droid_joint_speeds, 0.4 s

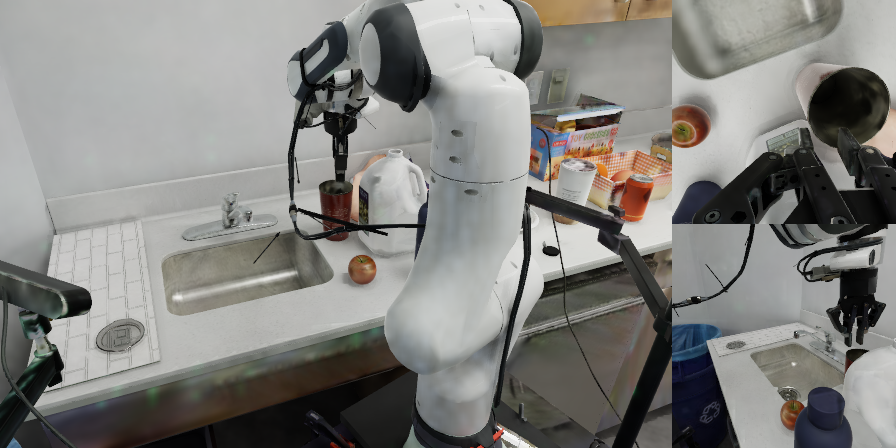R joints 4 4 -23 -115 1 124 105, 561 -195 195, 9 -5 -99, 83 -55 10, 27. Camera -328 443 675, 71 -50 -49, -58 -82 -1

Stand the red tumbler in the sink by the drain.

[0.00, 0.13, 0.02, -0.12, 0.06, 0.24, -0.01, 0.69]
